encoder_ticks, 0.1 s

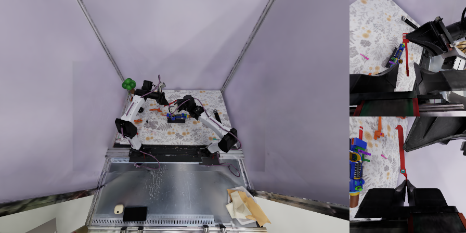R joints 39 84 76 -19 -6 -84, 365 -25 296, 62 65 -43, 41 20 89, 5. L joints -17 101 105 -51 55 10, 349 63 298, 14 -89 -43, -81 -35 47, 46. Camera -175 -4 972, 50 0 -87, 1 -100 0
2495,3001,2914,1833,1976,1097,5,1858,3196,3238,1463,2672,2163,46

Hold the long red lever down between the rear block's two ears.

2495,3001,2914,1832,1976,1097,0,1852,3193,3231,1482,2660,2143,27
